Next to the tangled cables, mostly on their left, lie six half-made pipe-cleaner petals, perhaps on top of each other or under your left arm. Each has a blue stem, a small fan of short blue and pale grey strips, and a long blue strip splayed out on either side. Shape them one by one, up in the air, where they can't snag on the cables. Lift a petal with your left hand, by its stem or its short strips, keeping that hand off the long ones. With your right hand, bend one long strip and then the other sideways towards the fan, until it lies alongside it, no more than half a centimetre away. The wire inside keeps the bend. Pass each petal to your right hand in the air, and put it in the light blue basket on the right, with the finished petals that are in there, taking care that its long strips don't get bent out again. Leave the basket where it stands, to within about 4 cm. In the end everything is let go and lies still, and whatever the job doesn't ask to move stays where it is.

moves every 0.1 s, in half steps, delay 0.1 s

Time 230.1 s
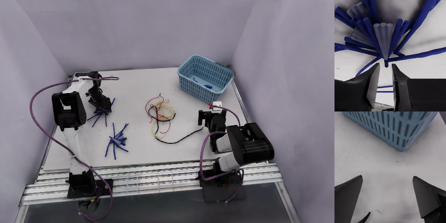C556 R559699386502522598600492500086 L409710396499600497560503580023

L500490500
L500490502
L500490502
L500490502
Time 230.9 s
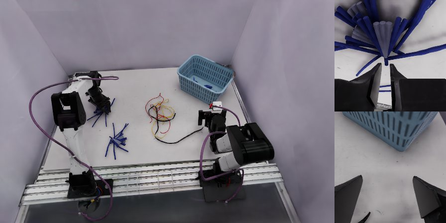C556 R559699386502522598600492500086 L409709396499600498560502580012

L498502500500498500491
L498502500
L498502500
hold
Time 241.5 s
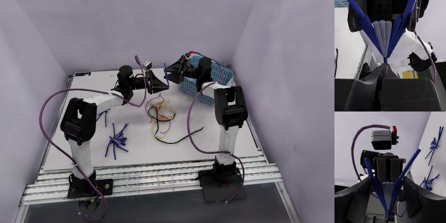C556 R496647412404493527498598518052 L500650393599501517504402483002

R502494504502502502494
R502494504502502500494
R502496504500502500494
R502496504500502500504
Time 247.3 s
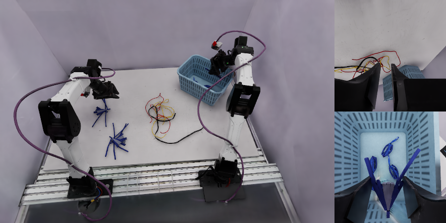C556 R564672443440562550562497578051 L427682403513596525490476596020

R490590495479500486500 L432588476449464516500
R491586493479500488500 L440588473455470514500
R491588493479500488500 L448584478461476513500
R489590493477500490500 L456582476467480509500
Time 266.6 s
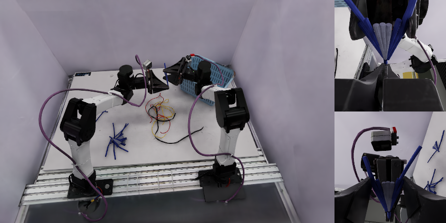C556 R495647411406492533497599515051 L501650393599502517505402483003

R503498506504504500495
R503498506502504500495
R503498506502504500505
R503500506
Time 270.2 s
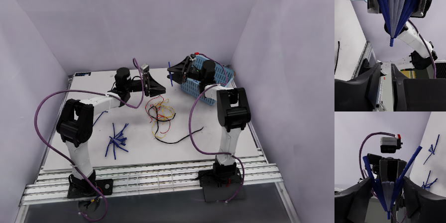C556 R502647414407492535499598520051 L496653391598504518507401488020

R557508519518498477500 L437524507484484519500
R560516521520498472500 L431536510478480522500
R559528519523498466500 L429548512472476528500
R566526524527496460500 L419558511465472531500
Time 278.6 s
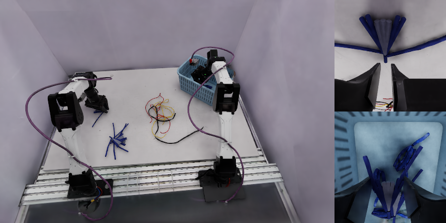C556 R548704446453581534560501580051 L405711399499600499519501598020

R500528494493500493500 L502514494
R501526492493500493500 L502510498
R501522492494500496500 L502506500
R502510496 L502504500
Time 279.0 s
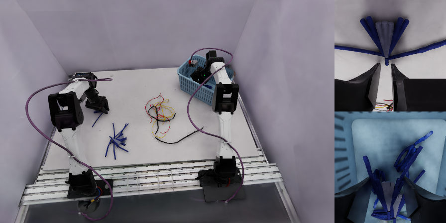C556 R548706445455583532560501580051 L405712398499600499519501598020

L502504498
L502504496
L502504496
L502504498
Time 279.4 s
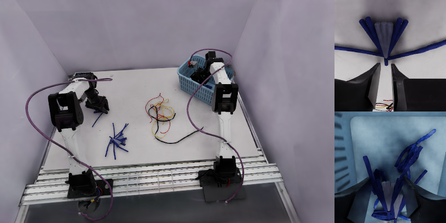C556 R548707445456584532560501580051 L405712398499600499519501598020

hold
hold
R500498500500500502514 L502504500500502500495
R500498500500500502509 L502508500500502500495
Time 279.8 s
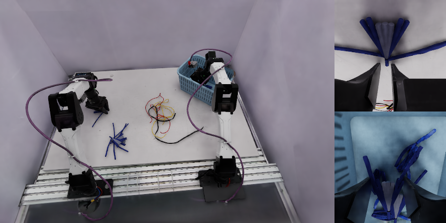C556 R548707445456584532560501580052 L405712398499600498519502598020

R500498500500500502506 L500506500500502498480
L500506500500502500484
L500504498500502500491
hold
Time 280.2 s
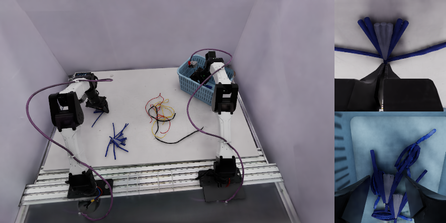C556 R548707445456584532560501580060 L406713398499600499519502598003

hold
hold
R500470500505500506500 L500470498500502498497
R504442500509500513500 L500438498
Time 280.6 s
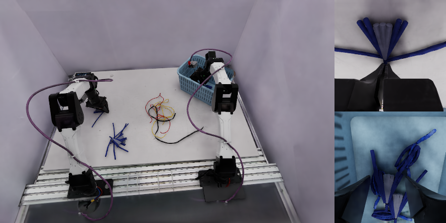C556 R548707445456584532560501580060 L406713399499600499520501598003

R512402497516500519500 L506394499511510489497
R519364494522500526500 L510354503522518482497
R531330489528500530500 L536346499532524473497
R523354494526500524500 L534364501530518476497
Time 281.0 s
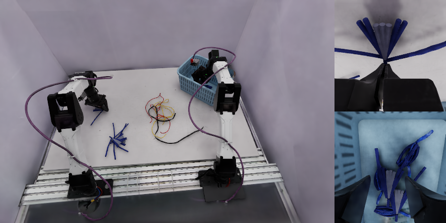C556 R549700444449579534560504580060 L407707398502600500525499597003

R519364486524498526500 L550372502534520473497
R510390479518496526500 L561404495530520472497
R510396477516496525500 L573424490529524470497
R508394477518496524500 L575428494530522472497
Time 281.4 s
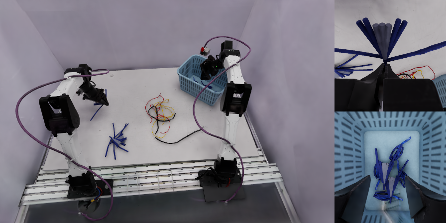C556 R554681444441568544561502579060 L412693397513599511533485593003

R506386470516498529500 L584422507539524471497
R501380462511500533500 L587416511543526469497
R493392463507500533500 L575422512541522471497
R476408452497500538500 L581418515545524470497
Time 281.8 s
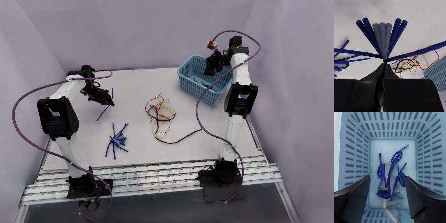C556 R556668442434557548560503580060 L423690395526595518540473588003

R463422441486500543500 L587416513547526466497
R466444449485500535500 L571424512541522471497
R460448449481502537505 L579416515545524468497
R456454448479502538505 L583412515547526466497
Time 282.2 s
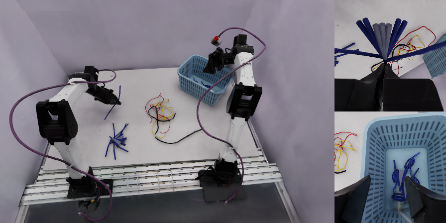C556 R552660436425548545559516579060 L433686395538589526544458579003

R464464455481502531500 L567422512541522471497
R457460456481502533500 L577414510543526467497
R453458456481502535500 L581408511547528466497
R444462447475502540505 L594406506551532460497
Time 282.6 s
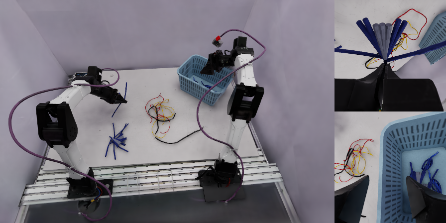C556 R548659430419542541557534575064 L442682395550581532546445569003

R438458445472502542505 L602398502556534458497
R434454446474500542506 L606392503558536457497
R430454446474498542500 L604388505558534455497
R432456446472498544505 L602384504558534453497
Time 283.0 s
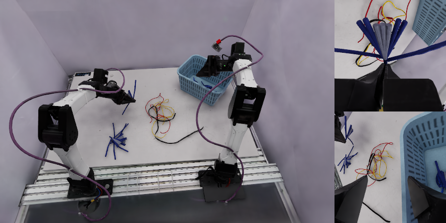C556 R541658422414534537550556566070 L456678394565567535546428552003

R436458447472500544500 L602384500556534452497
R453460464483500533500 L572394502545526462497
R455456464483500533500 L570392500545526462497
R451454464483498533500 L570396498543526461497
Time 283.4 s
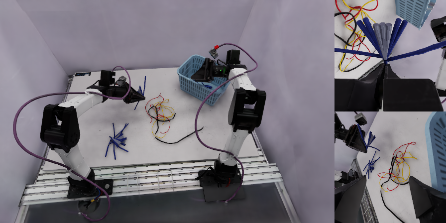C556 R533657414409523534539574554074 L469672395579550536539414533003

R446462451479498536500 L579400493543530461497
R440460449477498538500 L587404487543532461497
R446454455481498537506 L581416489539530463497
R449450460483500535506 L573428492535528467497
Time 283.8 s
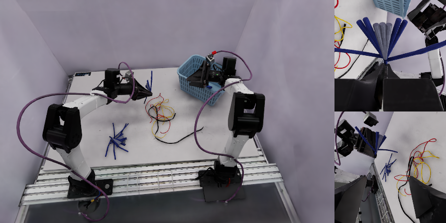C556 R525657408406513532526587542075 L480664394588533534530406514003

R455448462487500533506 L563434491533526469497
R457452462488502529500 L557432491533524471497
R463454465490504527500 L553426490532522473497
R468454469492506523500 L547424492530520474497
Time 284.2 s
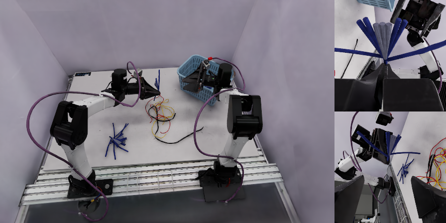C556 R519656402404503529512595530081 L490662394594520528521402502003

R478458480499506518500 L533428495526516478497
R481462484499508516500 L526428496526516480497
R483466487499508514500 L522432496524514482497
R483474487497510514500 L524434496523514484497
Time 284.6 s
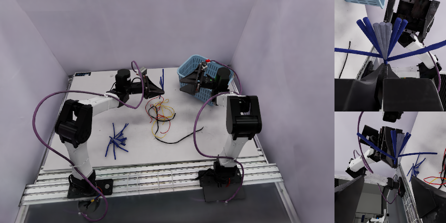C556 R515653398404497528505597526081 L495659393596513524514401496003

R485476491499508512500 L521440494519512486497
R487476491501510512500 L521442494519512486497
R487476491501510512500 L519442494519512486497
R487480489497510512500 L520442496519512486497
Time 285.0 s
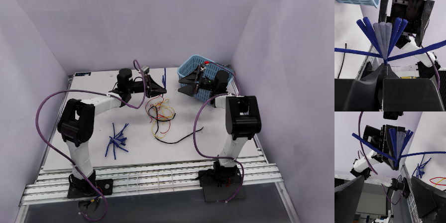C556 R513652396404495528501597523081 L498657393597509522511401492003

R487480491497508512500 L519444494519512486497
R490478495499510510500 L515446493517510487497
R494478498503510508500 L508448495517508489497
R496482500503510506500 L504450494515508491497
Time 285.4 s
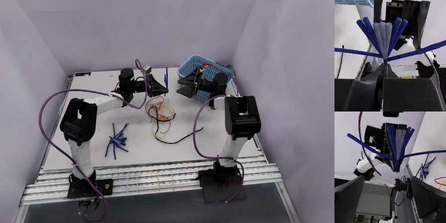C556 R512652395404493529498598520081 L500656393598507520509401489003

R496482500503508506500 L502450496515508491497
R496482500503508506500 L504452496515508491497
R496482500503508506500 L502452496515508491497
R496486500504508504500 L502458496513506493497
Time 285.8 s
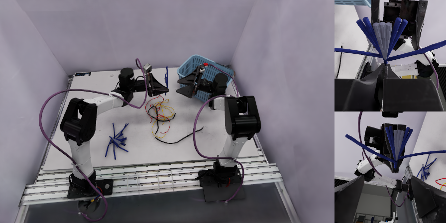C556 R512652395405492529498598520081 L500655393598506519508401488003

R498488500504506502500 L500474496506504495497
R500492502 L500488496
L500496498
R502504502
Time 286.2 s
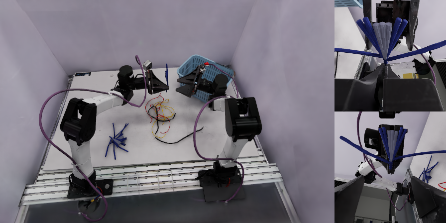C556 R511649395406489532497598522081 L501650393599501517504402483003

R500504500
R500506500
R500504500
R500504500
R500504500
R500504500
R500504500
R500504500
R500504500
R500504500
hold
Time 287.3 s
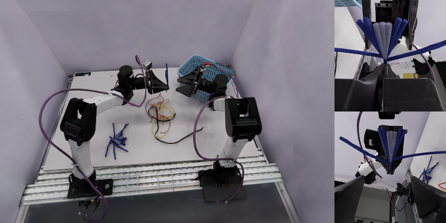C556 R511649395406489533497598522081 L501650393599501516504402483003

hold
R486504499
R470504498
R458504499502502500500
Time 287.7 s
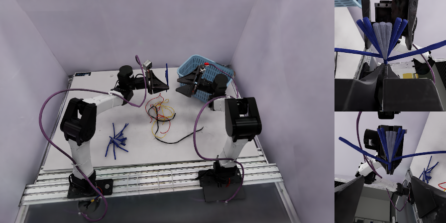C556 R511650395406490532497598521081 L501650393599501516504402483003

R452504500
R455502504502506500500
R457500506502508500500
R465498511492508499500
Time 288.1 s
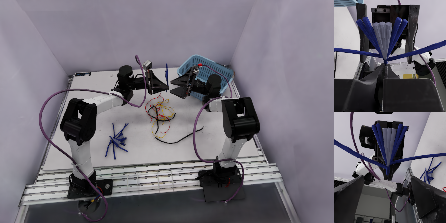C556 R504650393405490530497598521081 L501650393599501516504402483003

R470494518480508498500
R484490525468508495500
R492480529460508495500
R496470530458506495500
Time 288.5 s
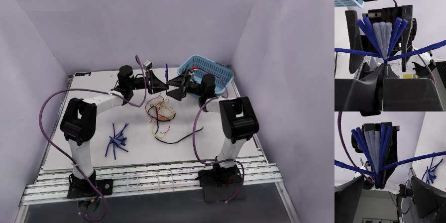C556 R499654394405497532499600508081 L501650393599501516504402483003

R496470528454504494500
R496478526450504494500
R498484524446504494500
R498488522444502493493
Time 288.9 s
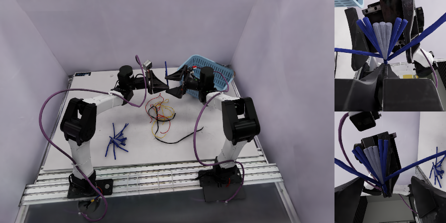C556 R498652398406507533503599488081 L501650393599501517504402483003

R498488520442502495493
R499488516456502496493
R501496510470502500500
R501500508482502501500
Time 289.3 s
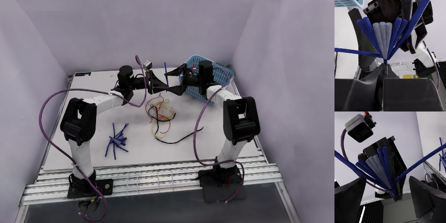C556 R498651400407517532506594467074 L501650393599501517504402483003

R501498508490502501500
R501492510494502501500
R501490510
R498486520512502505500
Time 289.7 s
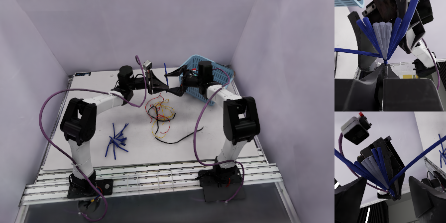C556 R498652399407520531507592462073 L501650393599501517504402483003

R498484530528500506500
R497484536540500507500
R495480538549500508500
R495474540555502509495 L498496496
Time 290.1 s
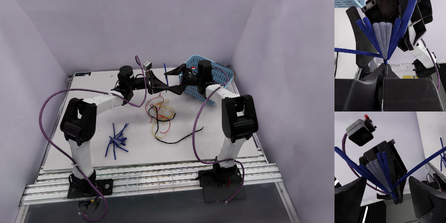C556 R497652402406515532505595468073 L501651393598502518505401484003

R495472540559502509495 L499496494
R498474530550502506500 L499494494
R500474526548502506495 L498494496
R500474522546502504495 L500494496
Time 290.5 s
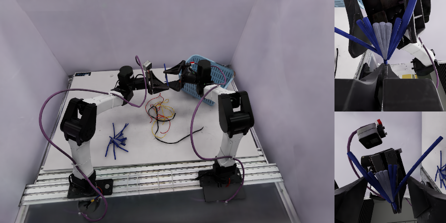C556 R496651407406506533501599485068 L501651393598502518505401485003

R500474524548502504500 L500494498
R498476522548502504494 L500494500
R498476522548502504494 L500494502
R500476522546502504495 L500494502
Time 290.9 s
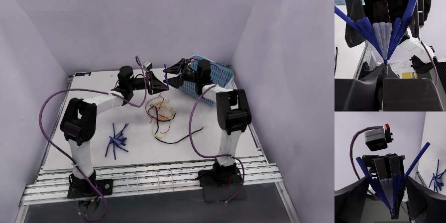C556 R495649410406499533499600500061 L501651393599502516505401484003

R501480518538502503500 L500494502
R501484510530502502500 L500494502
R504486504524502502500 L500494502
R504486504520502502500 L500496502
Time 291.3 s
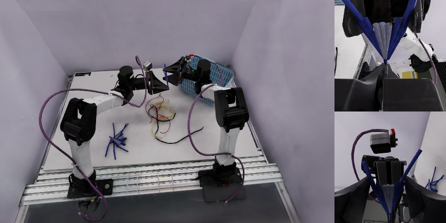C556 R495648412406494533498599511058 L501651393599502516504401484003

R504490504516502499500
R504492504514502499500
R504494504512502499487
R504494504508502501487
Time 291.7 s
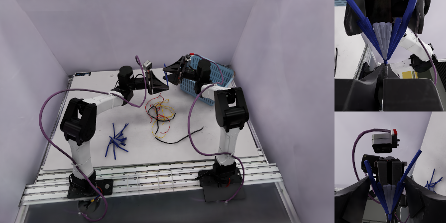C556 R495647412406493532497599516056 L501650393599501516504401483003

R504494502506502500491
R504496502504502500493
R502496502504502500494
R502496502504502500494
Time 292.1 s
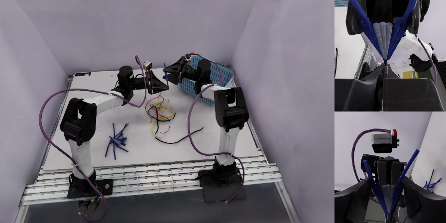C556 R495647412406492532497598517052 L501650393599501517504402483003

R502496502502502500504
R502496502502502500490
R502498502
R502498502502502500504
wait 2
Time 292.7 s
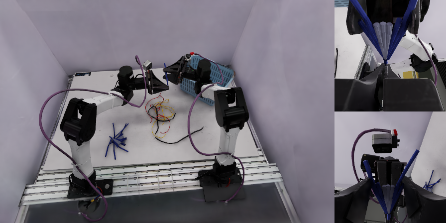C556 R495647412406492532498598518052 L501650393599501517504402482003

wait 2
L500500500500500502518
L500500500500500502518
L500498500500500500516
R496502496494496500500 L500494500
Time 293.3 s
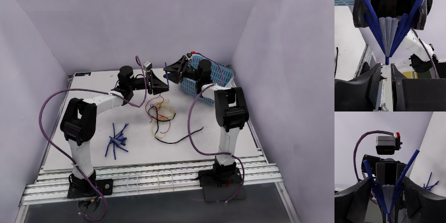C556 R496646413406491534498598521052 L501651393599502517505401484019

R493504491494494500500 L500492500
R493504491494494500500 L500492500
R493504491494494500500 L500492500
R518504498494496498500 L472496494510502501500
R544506504496496498500 L445500487514506505500
R567508514505496488500 L431510480525514514500
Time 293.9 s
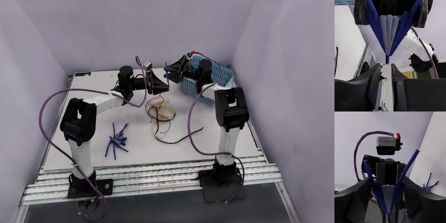C556 R497646413406491534498598521052 L500650392599502516505402483020

R586508523514498481500 L426530476530520523500
R582512525522498474500 L436552475532524531500
R569520520527496468500 L448562470531530535500
R557528515527494464500 L452560468533532535500
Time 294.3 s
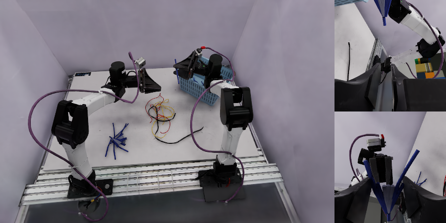C556 R510645418407495535506595529052 L491650390599508511512406466020

R553530514527494464500 L451556466533532533500
R557532515527494464500 L447562463531532533500
R559536515525496464500 L445570459529532535500
R561540515525496464500 L445578459525532536500
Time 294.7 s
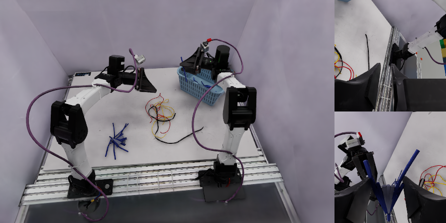C556 R518644423407505536522587545052 L486650388597522503520420443020

R559548513523494464500 L445590461521532536500
R557554513519494463500 L443600465517530540500
R557556511519494465500 L441600465517528540500
R557554509519494465500 L439592465519530540500
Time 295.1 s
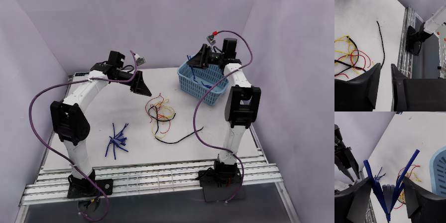C556 R528645428409515538537572559052 L480653384593537496522437425020

R559552509519496465500 L439584465521530538500
R561548511521496466500 L438578469521530538500
R561546511521498466500 L436578469521530538500
R559544511521498466500 L434574468521532538500
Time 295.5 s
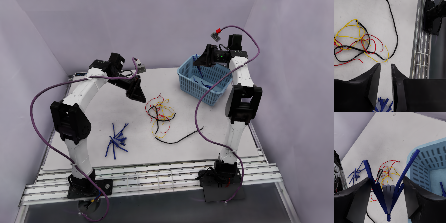C556 R537648431412524541547556568052 L474660380584553493520455413020

R559542513521498466500 L435568466521532538500
R561540517523496466500 L433564462521534538500
R563540517523496466500 L429560456521534538500
R563544517521496466500 L428556452519536538500
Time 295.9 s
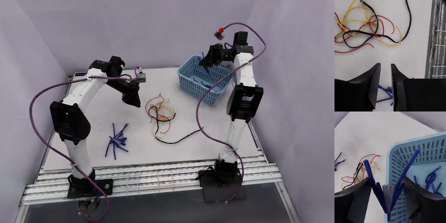C556 R546649435417533546555535575052 L466667379573568492514473405020

R563548517519498463500 L428554452519536540500
R559558517517496463500 L426556454517536540500
R557568517513496461500 L426560452515538541500
R547582516505496462500 L426560450513540541500
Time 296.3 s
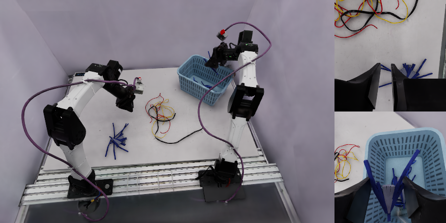C556 R555653439424541550560514579052 L457671374559580493503490401020

R537592513499496464500 L428560452512540543500
R524594506493496469500 L430560454510542543500
R514594501486496473500 L429558456510542543500
R504588498484498477500 L427558460510542543500
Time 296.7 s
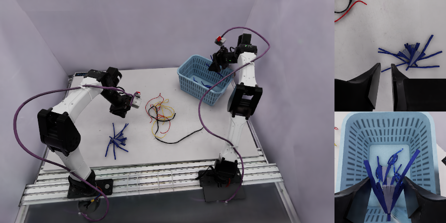C556 R562663442432552552561501579052 L448677369542591494487499401020

R496590496482498478500 L425560460510542545500
R489584493480496480500 L427558462510540543500
R483584491479496484500 L427558462508540543500
R487586489477498486500 L433558466507536539500
